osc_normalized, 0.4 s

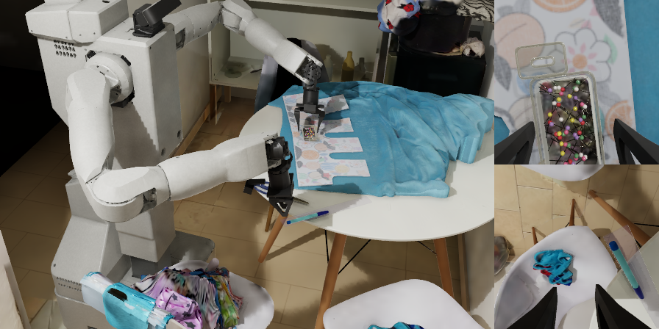R 592 -199 99, 16 4 -99, -19 98 1, 32. L 518 359 38, 7 -36 -93, -98 -22 1, 66. Camera 931 -1452 1140, -28 78 -56, 94 34 0

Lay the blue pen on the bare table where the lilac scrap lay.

[0.163, 0.380, -0.037, 0.009, -0.056, 0.405, 0.25, 0.003, 0.001, 0.008, 0.000, 0.000, 0.000, -0.51]
